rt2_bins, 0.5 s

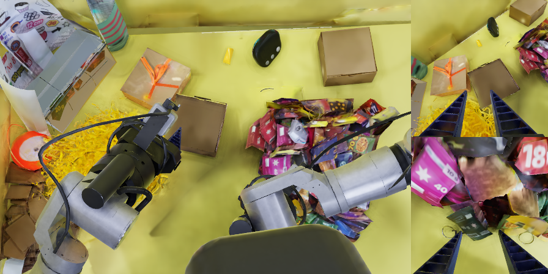R 197 -113 14, 14 -15 -98, -76 -65 -1, 62. L 381 59 155, 58 -47 -67, -69 -72 -10, 40. Camera 146 26 1122, 20 -3 -98, -15 -99 0

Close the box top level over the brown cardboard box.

0 129 124 128 128 128 128 100 128 128 128 128 128 128 156
